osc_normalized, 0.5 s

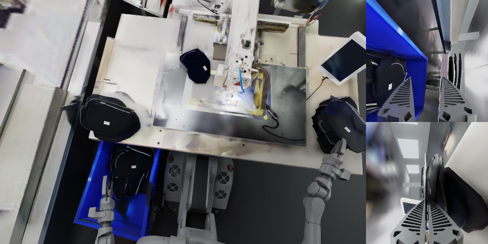R 600 -725 561, 88 -46 -12, -11 6 -99, 5. L 190 572 393, 88 29 -38, 36 12 93, 84. Camera 289 110 1719, 24 5 -97, 15 -99 -1

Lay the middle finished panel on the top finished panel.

[0.000, 0.000, 0.010, 0.057, 0.124, -0.001, 0.63, 0.000, 0.000, 0.000, 0.000, 0.000, 0.000, -0.42]
